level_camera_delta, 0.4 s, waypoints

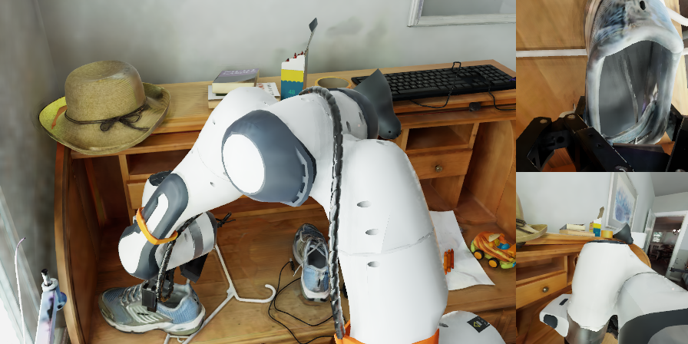R -233 826 757, -17 99 3, -19 0 -98, 74. Camera 908, 0 54 84, 100 0 0

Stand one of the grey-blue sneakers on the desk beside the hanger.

R501498498500500500515
